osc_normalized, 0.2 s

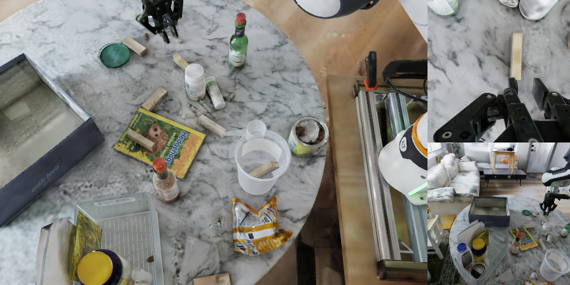R 590 -302 92, -25 24 -94, 70 71 0, 22. Camera 428 365 816, 3 -45 -89, -100 -7 0

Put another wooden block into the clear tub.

[-0.007, -0.001, -0.074, 0.000, 0.000, 0.000, 0.21]
